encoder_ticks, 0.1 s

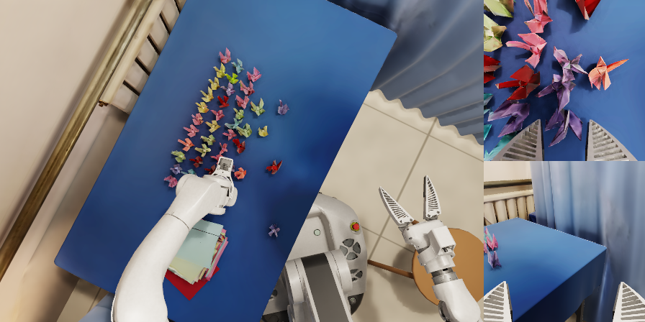R joints -129 3 8 -164 4 -18 7, 336 -249 210, 93 2 -38, 3 -100 0, 119. L joints -60 51 136 -102 -129 54 27, 427 259 55, 0 0 -100, -44 -90 0, 50. Camera 444 184 1269, 5 0 -100, -21 -98 -1
583,2083,2137,177,2098,1847,2126,119,1367,2629,3595,888,582,2665,2350,50

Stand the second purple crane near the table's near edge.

583,2083,2137,177,2098,1847,2126,119,1372,2629,3594,888,591,2658,2347,51
